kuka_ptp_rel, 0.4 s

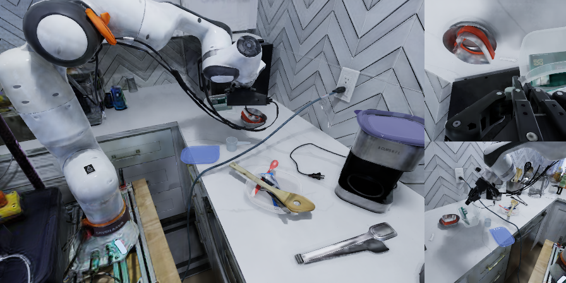R joints 14 -5 -8 -123 52 135 -88, 598 167 184, 32 59 -74, -88 48 1, 7. Camera 125 -547 544, 35 75 -56, 89 -45 -4

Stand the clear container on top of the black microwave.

PTP_REL {A1 -1.99, A2 -6.60, A3 5.52, A4 -2.68, A5 -8.25, A6 8.84, A7 24.38}
GRIP(0.2)
